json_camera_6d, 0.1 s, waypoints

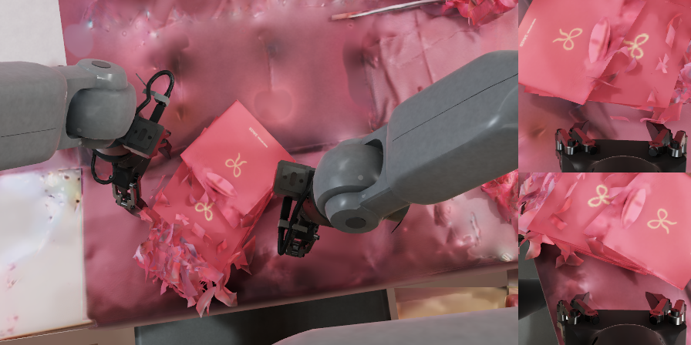R 48 68 1067, -20 19 96, 19 -95 23, 85. L -160 13 1084, 15 33 93, -39 89 -25, 84. Camera 1076, 0 -24 -97
{"right": {"position": [0.048, 0.068, 1.067], "rotation": [-0.961, -0.228, -0.154, 0.189, -0.954, 0.231], "gripper": 0.085}, "left": {"position": [-0.160, 0.013, 1.084], "rotation": [0.908, 0.327, -0.264, -0.391, 0.886, -0.248], "gripper": 0.084}}

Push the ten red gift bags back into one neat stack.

{"right": {"position": [0.075, 0.037, 1.070], "rotation": [-0.980, -0.090, -0.178, 0.047, -0.972, 0.232], "gripper": 0.083}, "left": {"position": [-0.174, 0.024, 1.077], "rotation": [0.956, 0.188, -0.226, -0.244, 0.935, -0.255], "gripper": 0.083}}
